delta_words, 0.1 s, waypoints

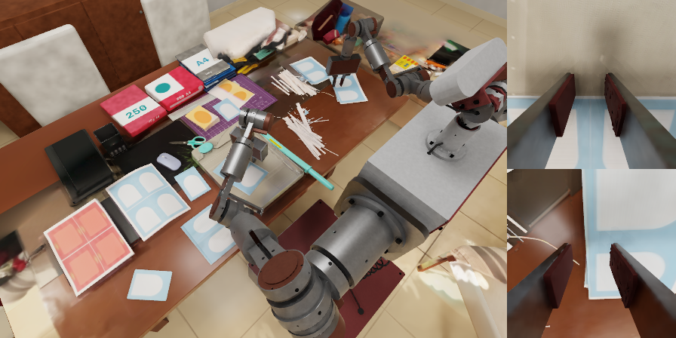R 449 989 1169, 2 100 -1, 99 -2 14, 33. L -4 988 690, 8 99 12, 82 1 -58, 26. Camera 1043, 0 84 54, 100 -1 0

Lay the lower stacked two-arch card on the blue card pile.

R right 0 tipaway 0 open 1 L left 12 near 18 tipaway 0 open 1
